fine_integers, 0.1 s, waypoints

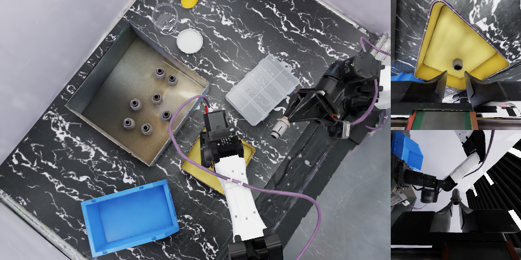R 173 -63 302, 2 99 11, -48 -8 87, 18. L 245 92 57, 6 -7 -100, -77 -64 0, 48. Camera 274 166 1027, 8 -11 -99, -80 -59 0
17318,-6296,30159,-4461,18223,20150,1809,24541,9233,5655,28013,-13205,1320,4823

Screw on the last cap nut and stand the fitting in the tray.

17277,-6287,30136,-4334,18357,20176,0,24324,9132,5581,28232,-12942,1060,4920
